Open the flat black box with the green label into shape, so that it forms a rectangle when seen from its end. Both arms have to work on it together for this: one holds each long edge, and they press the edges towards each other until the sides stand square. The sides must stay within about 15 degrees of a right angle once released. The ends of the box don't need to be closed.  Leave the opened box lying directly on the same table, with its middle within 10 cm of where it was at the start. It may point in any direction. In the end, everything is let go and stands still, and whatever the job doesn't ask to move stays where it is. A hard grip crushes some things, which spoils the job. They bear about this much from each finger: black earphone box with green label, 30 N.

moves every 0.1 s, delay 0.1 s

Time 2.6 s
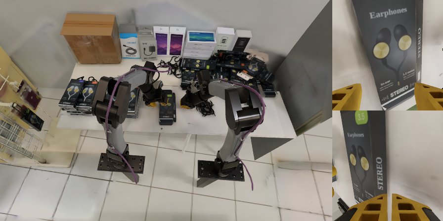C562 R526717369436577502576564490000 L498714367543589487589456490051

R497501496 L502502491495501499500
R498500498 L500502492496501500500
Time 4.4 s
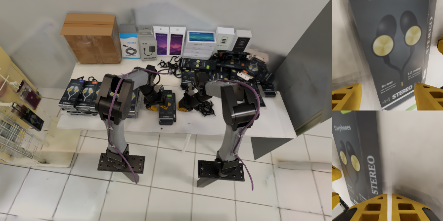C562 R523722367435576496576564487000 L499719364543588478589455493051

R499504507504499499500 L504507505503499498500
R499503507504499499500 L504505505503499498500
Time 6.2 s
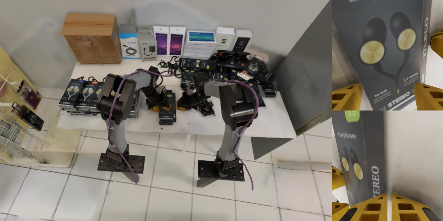C562 R522722369435576499576565491000 L502720363544587479588454490051

R498503498 L505493506501502500500
R498503498 L506491506502508501500
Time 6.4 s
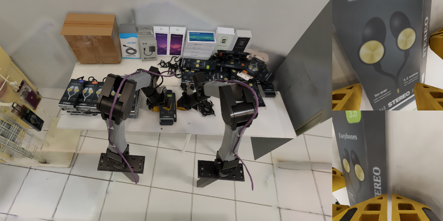C562 R522722369435576499576565491000 L502720363544587479588454490051

R498502498 L505490505502515502500
R497502497 L505489504504521502500
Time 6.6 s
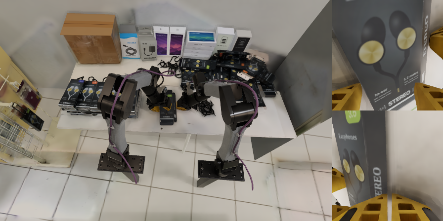C562 R522722369435576499576565491000 L502720363542588476588455488051

R497502497 L504491502505525502500
R496502497498500501500 L503493501506527502500
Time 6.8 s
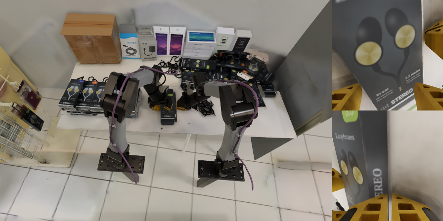C562 R522722369435576499576565491000 L503719363539588473587455479051

R495502497498500502500 L500496500506528503500
R495502497499500504500 L498499499506528504500
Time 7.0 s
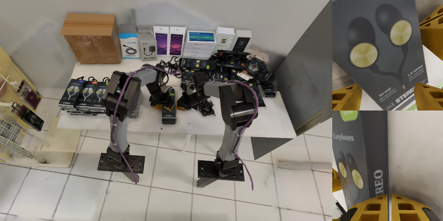C562 R522722369435576499576564491000 L505718363534589469582456464051

R495501497498500505500 L497500499506527504500
R494501496498500505500 L498501499506525503500
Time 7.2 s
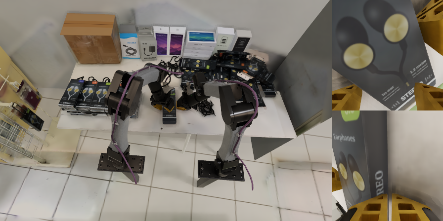C562 R521722370435576500576565491000 L504719363528590467578459453051

R495501496498500505500 L499499501504518502500
R495501496498500505500 L500498502503512501500
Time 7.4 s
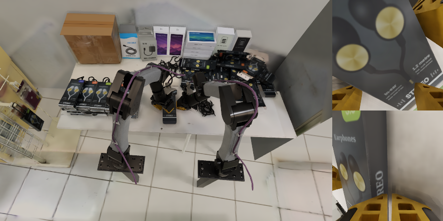C562 R521722370435576500575565491000 L504719363525591467574460446051

R495501495497500504500 L501498503502507500500
R495501495497500504500 L502497503502504500500
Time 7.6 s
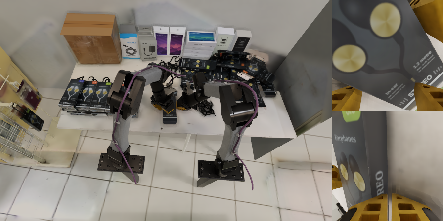C562 R521722370434575500575566491000 L503720362522591466571461442051

R495501495497500504500 L503497504501503500500
R496501495497500504500 L503497504
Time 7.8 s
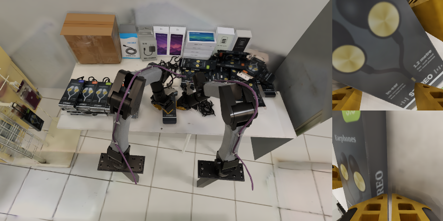C562 R521722370434575500575566491000 L503720363522592466571461441051

R497501495497500503500 L504497504
R497501494497499502500 L504497503
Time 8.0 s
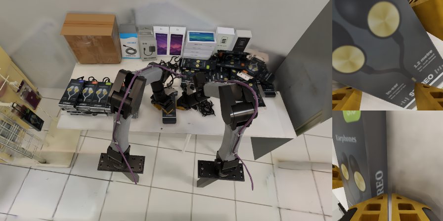C562 R521722370433574501574567491000 L503720363521592466571462441051

R497501494497499502500 L504497502
R497501494497499502500 L504497502
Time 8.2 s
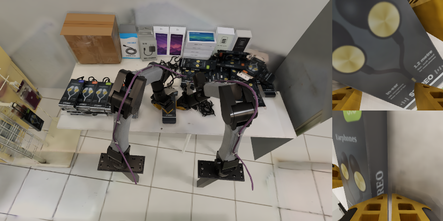C562 R521722370433574501574567491000 L503720363520592466570462440051

R497501494497499502500 L504497502
R497501494497500502500 L504497501
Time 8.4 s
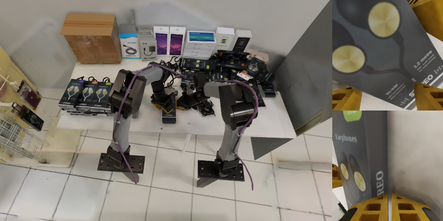C562 R521722370433574501574567491000 L503719363520592466570462440051

R497501494497499502500 L504498501
R497501494497499502500 L504499501
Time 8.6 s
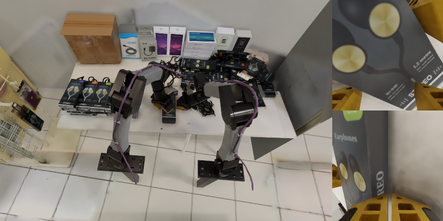C562 R521722370433574501574567491000 L503719363520592466570463440051

R497501494497499502500 L504499500
R497501494497499502500 L503499500
R497501494497499502500 L503499500
R497501494497499501500 L499498500
R498500494497499501500 L494498500
R500498495497499501500 L490496501
R503496495497499501500 L487493501
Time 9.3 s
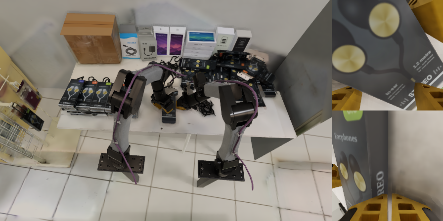C562 R521722370433574501574567491000 L503719363520592466570462439051

R509484496498500500500 L484481502502498499500
R515473498499500499500 L482470503503496500500
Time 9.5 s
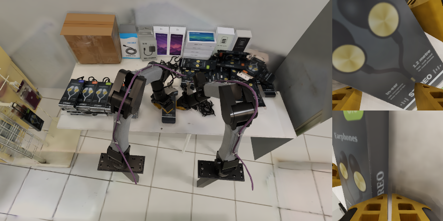C562 R521722370433574501574567491000 L503719364521592466568461438051

R520454501503501493540 L481451504507490501540
R525435504508502488540 L477437507511485504540
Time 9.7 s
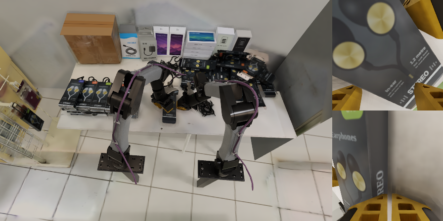C562 R522722370433574499574567489007 L504716364523592468567461437060

R525427507513503484540 L473437506512481507524
R526433504512504483540 L471445505510479509500
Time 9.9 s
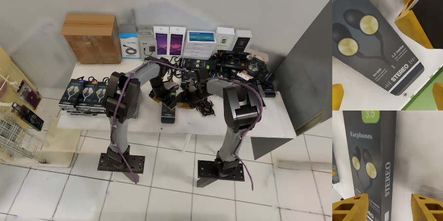C562 R524713372437577504577563492042 L505706366528593476567463436090

R524454498507504485540 L469466502506480511500
R521471494503503487527 L468482501503483513500
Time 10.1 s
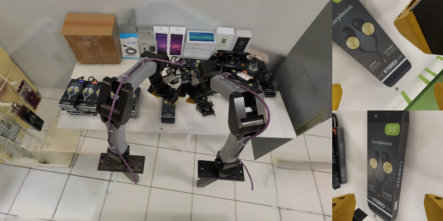C562 R528703374444582512582557495081 L505695367532594485571466439092

R516481493501502491511 L469494501501486513500
R512482494501501494500 L471497502500488512500
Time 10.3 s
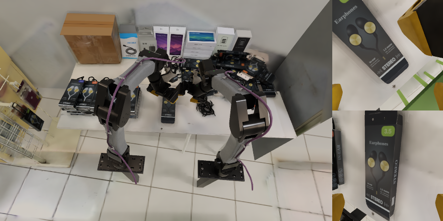C562 R530703373448585511584553493091 L504694366531594486574467441092

R508479497503501496500 L472497503501490511500
R507478499504500498500 L473497503501491510500
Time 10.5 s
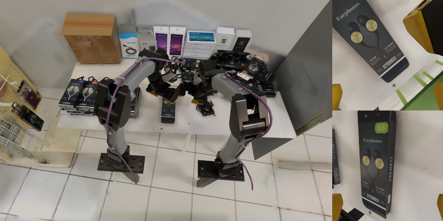C562 R530703373449585510585552492092 L504694366530594485575467442092

R506477499504500498500 L473497503502491510500
R505477499504500499500 L473497503502491510500
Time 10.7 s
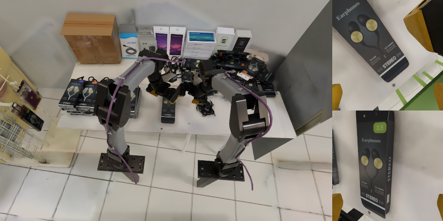C562 R531703372450586510586551492092 L503694366530594486576468443092

R504480499504500499500 L476497503502493509500
R504487498 L482499501501495508500
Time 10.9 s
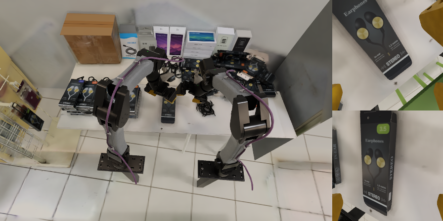C562 R531699373450585513586551494092 L500693367528595488579470446092

R503497498 L488502500500498506500
R502502499 L494503500500499504500
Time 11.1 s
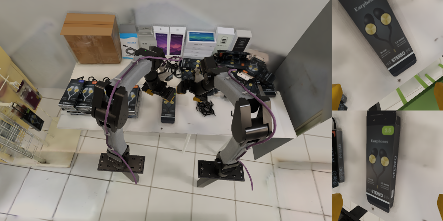C562 R531697372450585514586551495092 L498693367525596489581473448092

R500502500 L497502501
R500502501 L499502501
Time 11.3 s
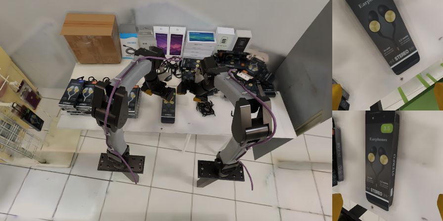C562 R531697372450586513586551494092 L497693367523597489582475448092

R500502501
R500501501
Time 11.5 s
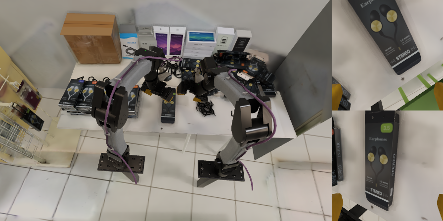C562 R531697372451586513586550494092 L496693367522597489582476448092

R500501501
R500502501
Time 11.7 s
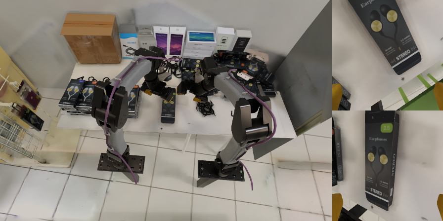C562 R531697372451586513586550494092 L496693367522597489582476448092

R500501501
hold
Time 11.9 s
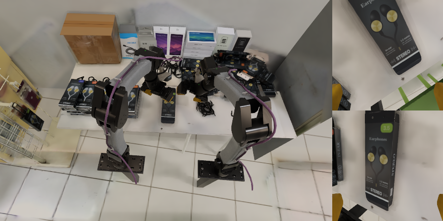C562 R531697372451586513586550494092 L496693367522597489582476448092

hold
hold
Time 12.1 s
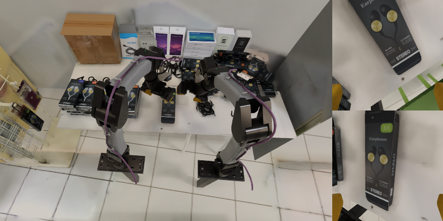C562 R531697372451586513586550494092 L496693367522597489582476448092

hold
hold
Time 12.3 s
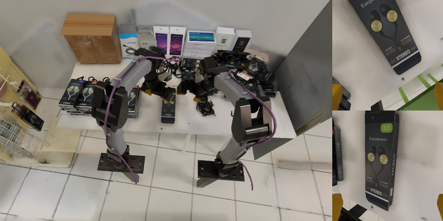C562 R531697372451586513586550494092 L496693367522597489582476448092

hold
hold
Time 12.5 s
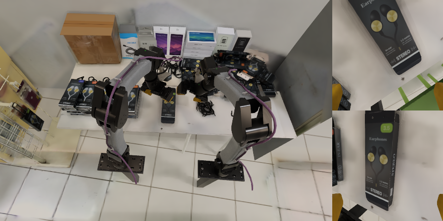C562 R531697372451586513586550494092 L496693367522597489582476448092

hold
hold
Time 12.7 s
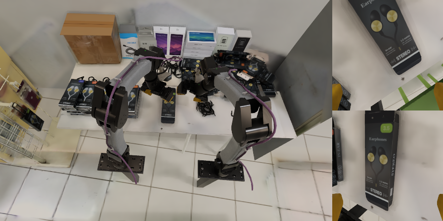C562 R532697372451586513586550494092 L496693367522597489582476448092

done
